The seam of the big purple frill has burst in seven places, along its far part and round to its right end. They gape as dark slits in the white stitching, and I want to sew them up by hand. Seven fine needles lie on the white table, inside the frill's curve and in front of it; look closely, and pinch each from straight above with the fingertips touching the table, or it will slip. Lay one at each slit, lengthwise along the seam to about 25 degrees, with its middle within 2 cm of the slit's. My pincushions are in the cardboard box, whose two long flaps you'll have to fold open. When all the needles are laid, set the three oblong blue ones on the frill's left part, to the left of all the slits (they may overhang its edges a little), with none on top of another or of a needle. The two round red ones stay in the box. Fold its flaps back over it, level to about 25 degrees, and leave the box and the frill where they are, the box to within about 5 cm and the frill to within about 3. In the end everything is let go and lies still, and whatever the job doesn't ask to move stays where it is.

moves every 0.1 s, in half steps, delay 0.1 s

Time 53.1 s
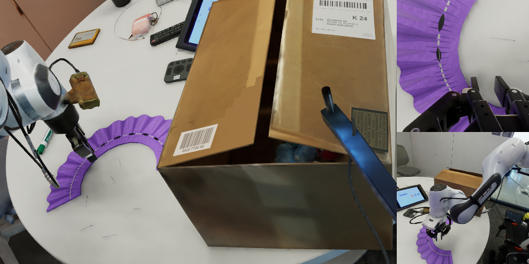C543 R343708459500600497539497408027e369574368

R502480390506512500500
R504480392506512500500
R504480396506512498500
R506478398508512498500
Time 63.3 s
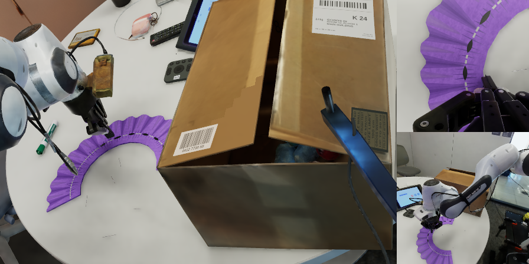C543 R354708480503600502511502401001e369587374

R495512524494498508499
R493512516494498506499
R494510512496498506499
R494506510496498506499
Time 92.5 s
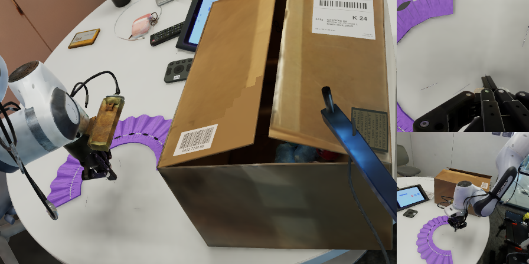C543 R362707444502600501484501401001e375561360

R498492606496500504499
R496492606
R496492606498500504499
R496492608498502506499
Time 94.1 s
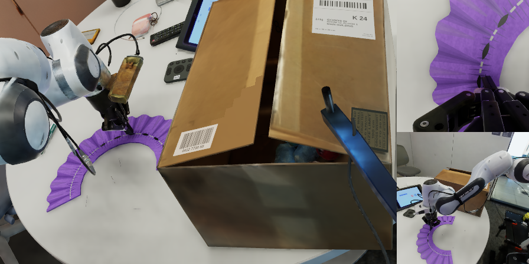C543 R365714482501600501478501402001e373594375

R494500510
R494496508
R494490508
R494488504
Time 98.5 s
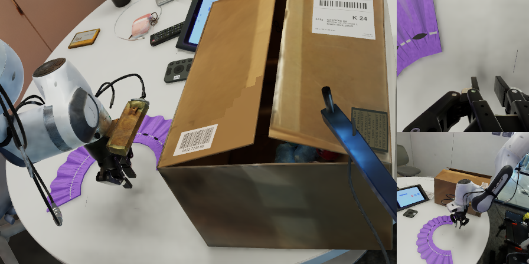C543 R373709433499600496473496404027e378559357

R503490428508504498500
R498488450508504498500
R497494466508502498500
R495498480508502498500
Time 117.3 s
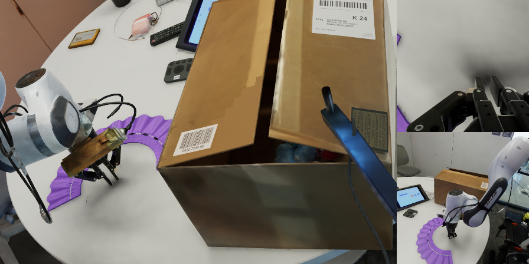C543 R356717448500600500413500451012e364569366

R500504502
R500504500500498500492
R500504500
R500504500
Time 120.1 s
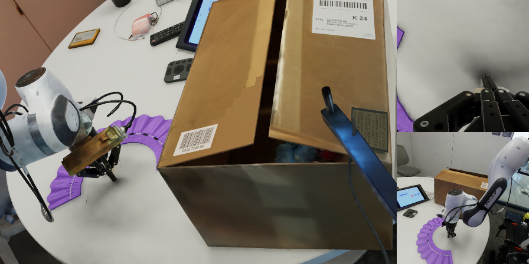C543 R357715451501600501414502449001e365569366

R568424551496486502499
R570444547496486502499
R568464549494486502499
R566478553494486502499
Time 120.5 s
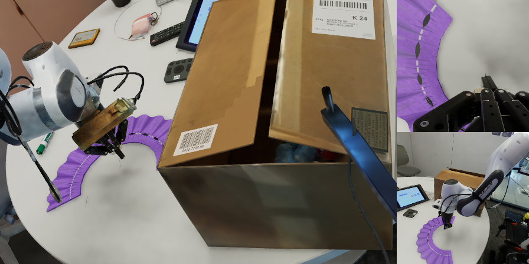C543 R368707459502600502418503443001e369570366

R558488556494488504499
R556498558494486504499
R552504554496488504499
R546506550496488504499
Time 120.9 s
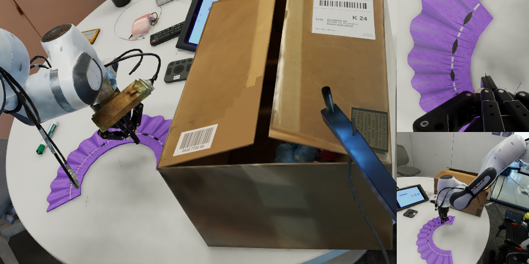C543 R377707467502600502421502439001e373575368

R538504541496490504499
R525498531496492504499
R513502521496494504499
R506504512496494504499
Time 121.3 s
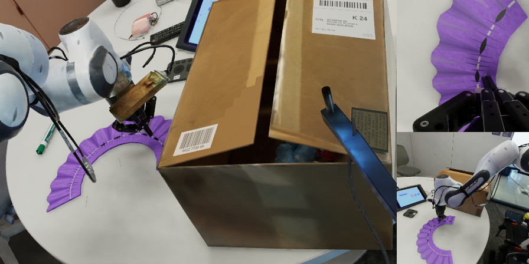C543 R382710473502600502423502436001e376581371

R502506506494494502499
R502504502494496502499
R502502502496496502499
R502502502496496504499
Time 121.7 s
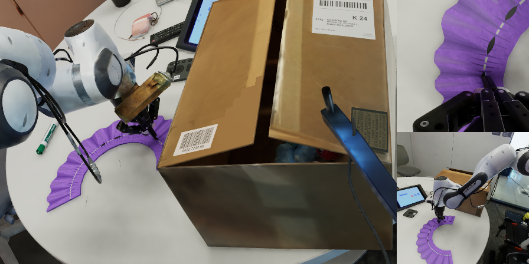C543 R383714474502600501424502435001e376585372

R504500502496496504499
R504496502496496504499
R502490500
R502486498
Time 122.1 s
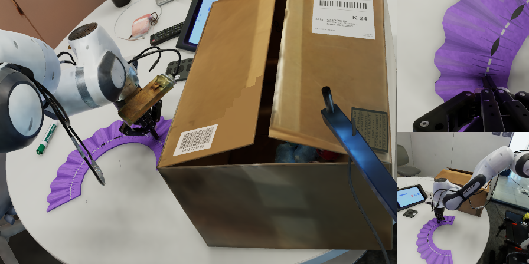C543 R383716474502600501425502434001e376587373

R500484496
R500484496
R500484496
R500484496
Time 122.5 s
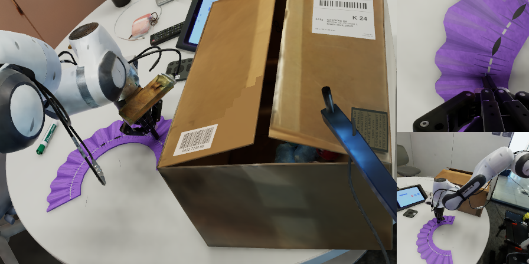C543 R383715474501600501425501433001e377587373

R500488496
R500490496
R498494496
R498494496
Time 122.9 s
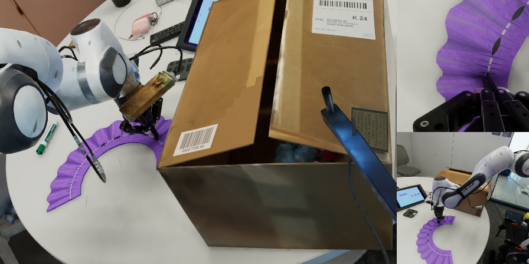C543 R383714474500600500426500433001e377587373

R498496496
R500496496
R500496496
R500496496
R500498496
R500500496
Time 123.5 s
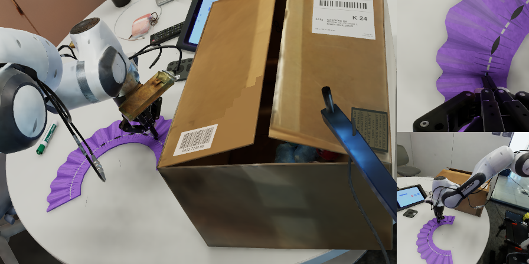C543 R383714474500600500426500433001e377587373

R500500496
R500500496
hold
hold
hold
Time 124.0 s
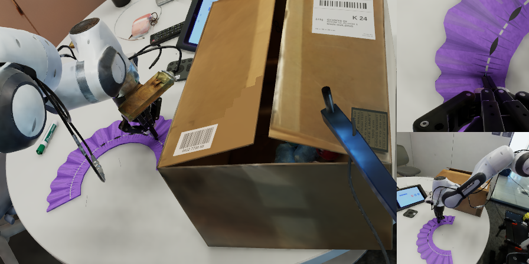C543 R383714474500600499426499433001e377587373

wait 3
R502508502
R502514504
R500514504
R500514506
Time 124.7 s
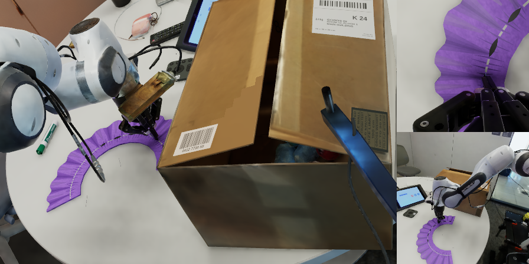C543 R383714473500600499426499433001e377586372

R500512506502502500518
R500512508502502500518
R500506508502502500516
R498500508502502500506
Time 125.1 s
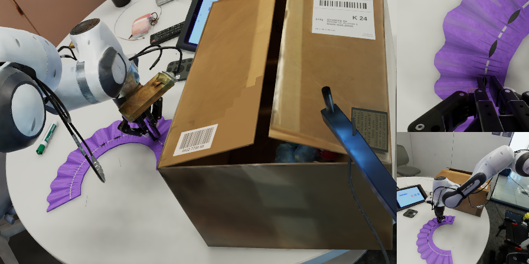C543 R383714473500600499426499433020e377586372

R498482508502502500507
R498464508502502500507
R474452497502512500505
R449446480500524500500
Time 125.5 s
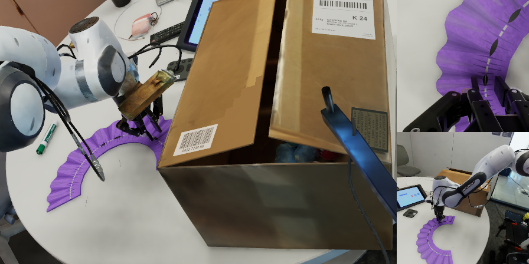C543 R383712474500600500426500433027e377585372

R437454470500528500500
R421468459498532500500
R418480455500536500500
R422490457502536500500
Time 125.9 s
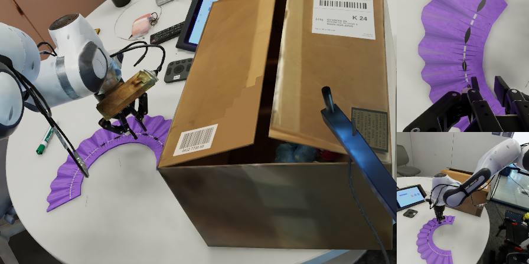C543 R373706470501600498417500444027e372578370

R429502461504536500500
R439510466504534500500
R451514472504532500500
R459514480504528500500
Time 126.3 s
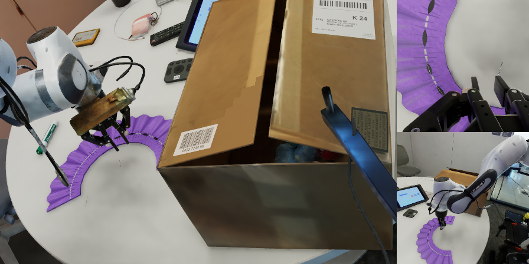C543 R363708464501600498410500456027e367574369

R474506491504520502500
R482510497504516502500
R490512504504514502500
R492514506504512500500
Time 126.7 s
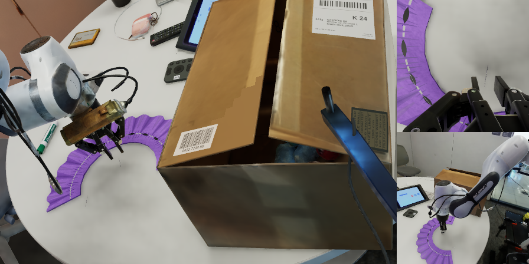C543 R360710462501600497407500463027e365574369

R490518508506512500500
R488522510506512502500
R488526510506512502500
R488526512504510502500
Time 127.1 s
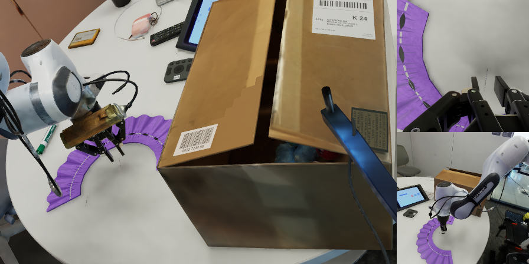C543 R360711461501600498406500466027e365574369

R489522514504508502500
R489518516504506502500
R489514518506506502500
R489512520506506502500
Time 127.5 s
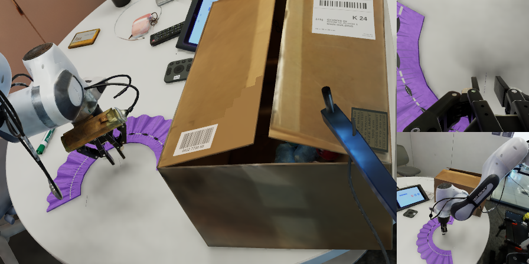C543 R360713460501600497406500466027e365575369

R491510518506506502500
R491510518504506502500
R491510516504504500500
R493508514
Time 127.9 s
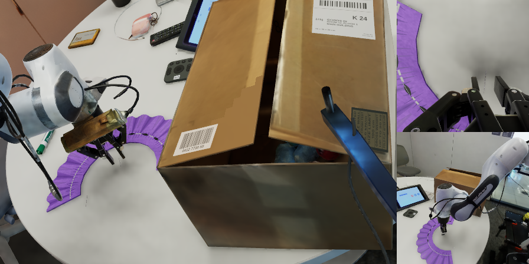C543 R359713461500600499405500468027e364575369

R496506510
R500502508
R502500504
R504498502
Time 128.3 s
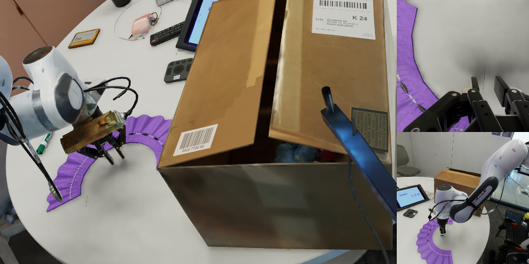C543 R358714463501600500405501469027e364576370

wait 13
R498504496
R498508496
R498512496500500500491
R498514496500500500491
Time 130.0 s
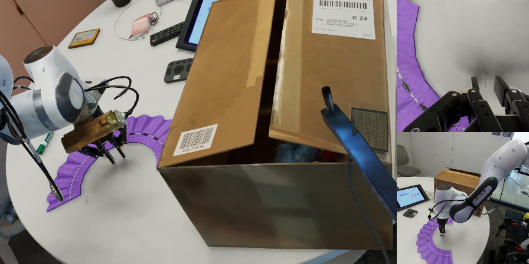C543 R359715462501600500405501469024e364577370

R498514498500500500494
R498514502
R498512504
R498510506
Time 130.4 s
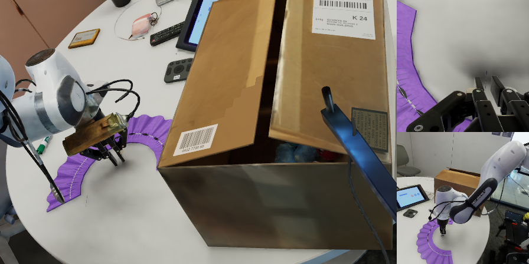C543 R359716461501600499405500469017e364577370

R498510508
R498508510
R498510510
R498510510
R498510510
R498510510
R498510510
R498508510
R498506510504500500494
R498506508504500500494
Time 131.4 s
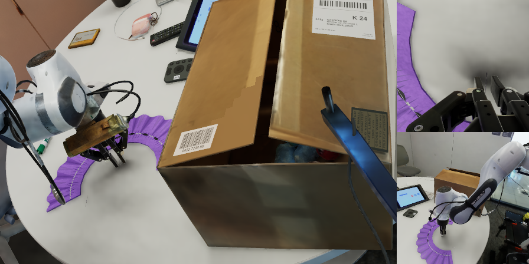C543 R359717461501600499405500469017e364578371

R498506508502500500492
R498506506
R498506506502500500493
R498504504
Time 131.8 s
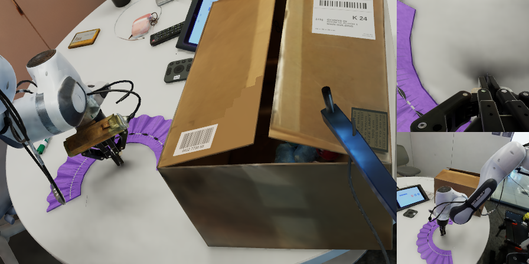C543 R359717462501600499405500469007e364578371

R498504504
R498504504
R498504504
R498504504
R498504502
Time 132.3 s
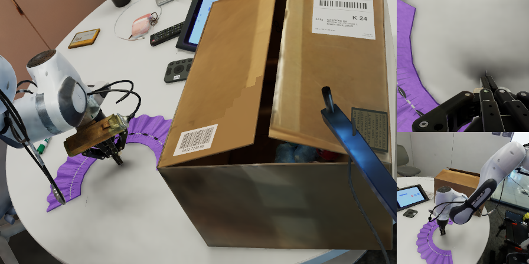C543 R358717462501600500405501469003e364578371

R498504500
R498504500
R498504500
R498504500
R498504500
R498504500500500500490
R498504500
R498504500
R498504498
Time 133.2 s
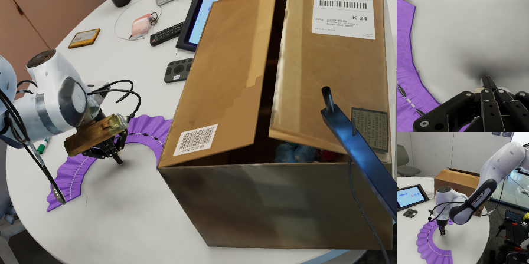C543 R358717463501600500405501469001e364578370

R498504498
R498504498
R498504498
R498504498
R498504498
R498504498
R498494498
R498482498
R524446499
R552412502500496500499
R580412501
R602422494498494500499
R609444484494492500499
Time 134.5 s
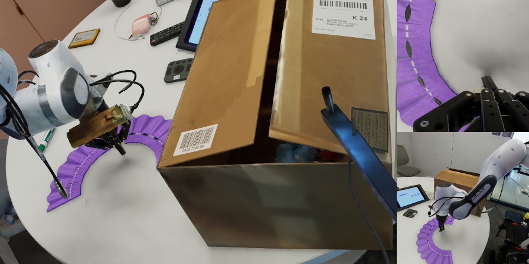C543 R365711466501600503405502469001e366576370

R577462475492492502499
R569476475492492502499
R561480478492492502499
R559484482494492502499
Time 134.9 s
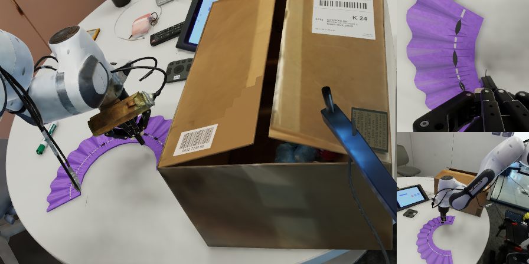C543 R379709466501600503405502468001e372575369

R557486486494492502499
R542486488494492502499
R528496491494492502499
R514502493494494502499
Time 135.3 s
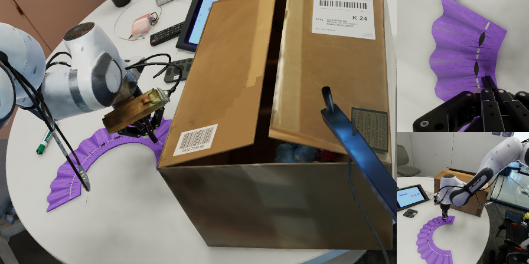C543 R387709465502600502406502466001e376575368

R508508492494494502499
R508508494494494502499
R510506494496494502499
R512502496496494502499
